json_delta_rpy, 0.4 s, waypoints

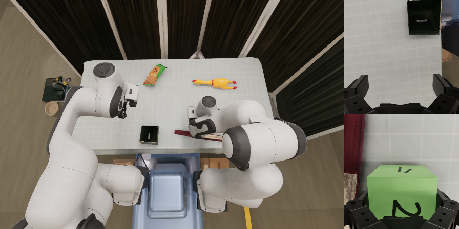R 373 -157 41, 0 0 -100, 100 8 0, 77. L 335 246 320, 0 2 -100, -100 3 0, 85. Camera 27 1 1123, 33 2 -94, 7 -100 1

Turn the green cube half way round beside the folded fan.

{"right": {"position": {"x": -1.1, "y": -0.5, "z": 18.3}, "grip": 0.99}}
